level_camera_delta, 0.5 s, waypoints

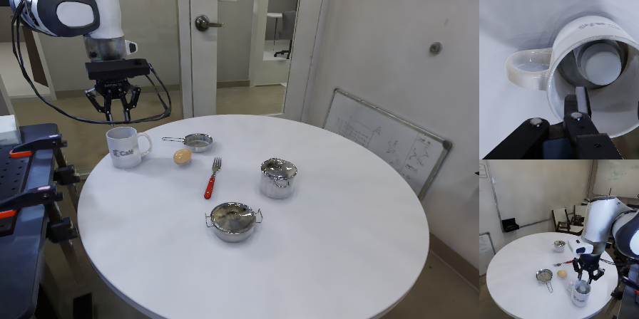R -313 327 720, 0 100 0, -86 0 -51, 35. Camera 464, 3 52 86, 100 -5 0

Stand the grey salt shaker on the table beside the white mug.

R504520505500514500501
